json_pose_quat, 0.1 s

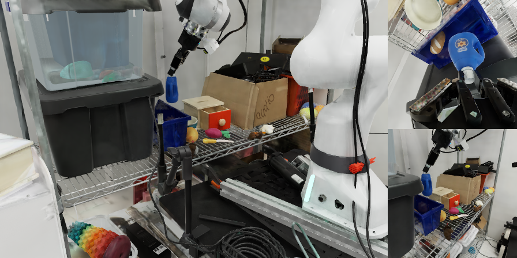R 703 60 307, 37 36 -86, -73 68 -4, 24. Camera -428 650 569, 80 -48 -37, -52 -85 -1
{"arm": {"position": [0.703, 0.060, 0.307], "rotation": [0.251, -0.390, 0.881, 0.091], "gripper": 0.024}}

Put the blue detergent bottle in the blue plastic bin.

{"arm": {"position": [0.699, 0.060, 0.284], "rotation": [0.233, -0.400, 0.879, 0.113], "gripper": 0.000}}
